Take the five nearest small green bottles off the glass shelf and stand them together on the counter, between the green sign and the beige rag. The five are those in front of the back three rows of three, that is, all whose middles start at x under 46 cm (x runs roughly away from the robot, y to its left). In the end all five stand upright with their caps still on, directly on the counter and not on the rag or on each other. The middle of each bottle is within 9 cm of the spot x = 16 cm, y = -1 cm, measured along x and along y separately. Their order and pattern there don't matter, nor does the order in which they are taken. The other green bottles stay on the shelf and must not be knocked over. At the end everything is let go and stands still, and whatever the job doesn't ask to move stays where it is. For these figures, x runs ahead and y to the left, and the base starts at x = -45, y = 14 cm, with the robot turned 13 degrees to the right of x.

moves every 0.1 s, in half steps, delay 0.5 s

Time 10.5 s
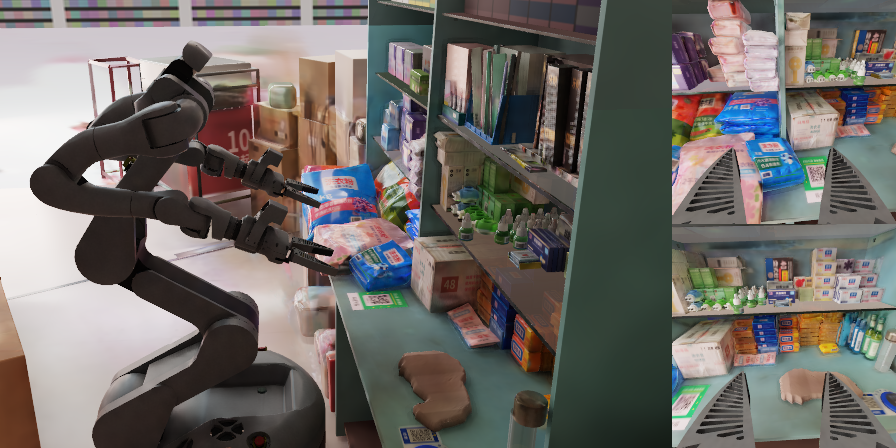C520 R500668638592538511510503401087e340616640 L488668763592539508508503400119e327611751 E500542

R567486540498496498500
R567486540
R565486540498496498500
R565486538
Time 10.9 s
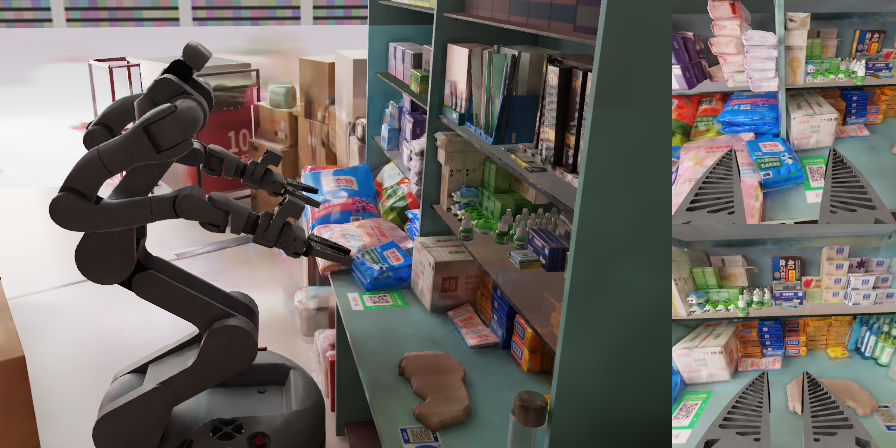C520 R511667645591539513512503401044e348630639 L488668763592539508508503400119e327611751 E500542

R567488538498496498500
R567488538
R565486538498496500500
R565486538498496500500
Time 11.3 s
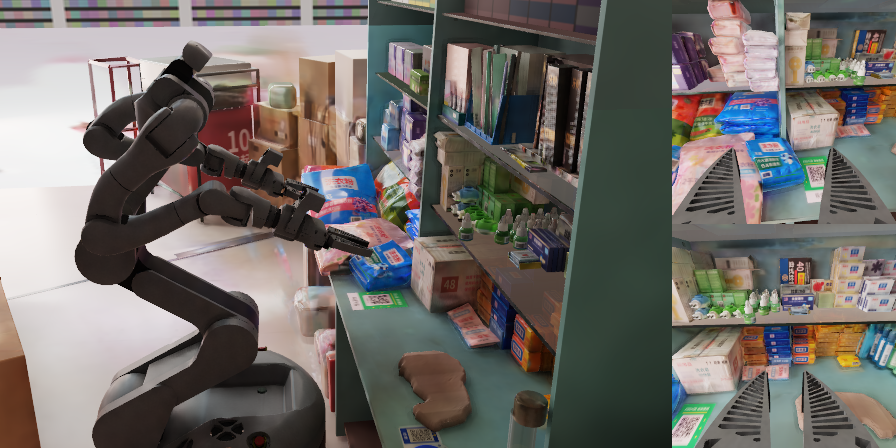C520 R523665654591538515515503401044e363645640 L488668763592539508508503400119e327611751 E500542

R565486538498496498500
R565486538
R565488538498498498500
R565488540498496498500
